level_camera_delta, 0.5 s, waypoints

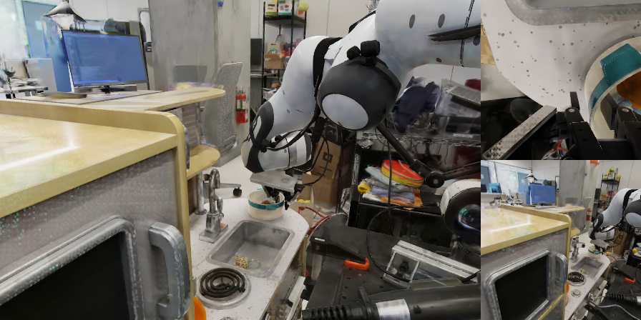R 138 469 974, 8 96 26, -89 -5 46, 29. Camera 515, 0 31 95, 100 0 0

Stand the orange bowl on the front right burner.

R497494503500501500505
